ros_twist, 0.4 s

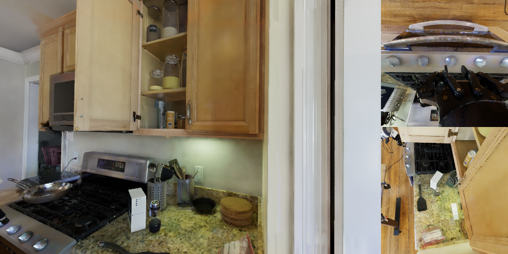R 332 651 73, 48 1 -88, -3 100 -1, 48. Camera 48 -461 519, 90 43 1, 43 -90 2

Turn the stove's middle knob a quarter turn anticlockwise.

twist: {linear: {x: 0.000, y: 0.000, z: 0.000}, angular: {x: 0.00, y: 0.00, z: 0.00}}
gripper: {position: 0.049}
